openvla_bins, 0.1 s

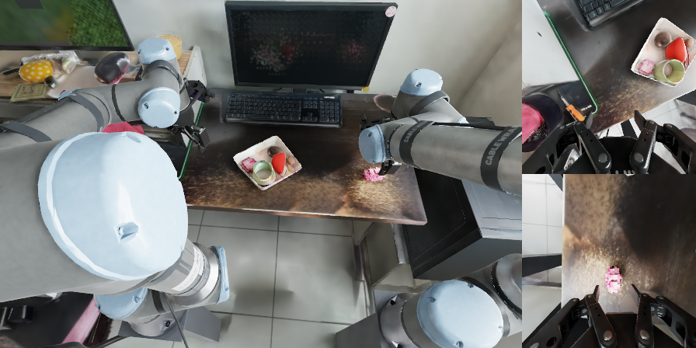R 370 -29 869, 4 56 82, -2 -82 56, 65. L -211 -86 841, 4 56 83, 86 41 -31, 84. Camera 790, -4 -56 -83

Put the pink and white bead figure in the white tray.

129 128 128 128 128 128 187 127 128 128 128 128 128 245
